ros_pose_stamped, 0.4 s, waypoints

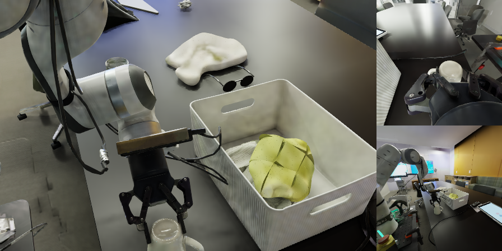R 447 75 97, -4 -86 -51, -100 5 -1, 64. Camera 329 -349 695, 28 74 -61, 93 -36 0
pose: {position: {x: 0.4474, y: 0.0755, z: 0.0966}, orientation: {x: 0.595, y: -0.632, z: 0.346, w: 0.357}}
gripper: {position: 0.0638}

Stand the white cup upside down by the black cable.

pose: {position: {x: 0.4468, y: 0.0764, z: 0.0959}, orientation: {x: 0.595, y: -0.630, z: 0.343, w: 0.362}}
gripper: {position: 0.0240}
